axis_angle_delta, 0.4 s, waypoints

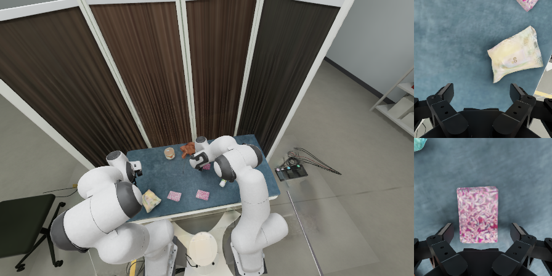R 549 -11 15, -1 -1 -100, -96 26 1, 85. L 359 436 154, 0 1 -100, -93 -36 0, 85. Camera -124 -23 1151, 65 -3 -76, -6 -100 -1

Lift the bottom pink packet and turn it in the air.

right position: 0.6 0.2 -0.2; rotation: 0.47 -0.57 0.68 1.1
left position: 0.0 0.0 0.0; gripper: 8.5
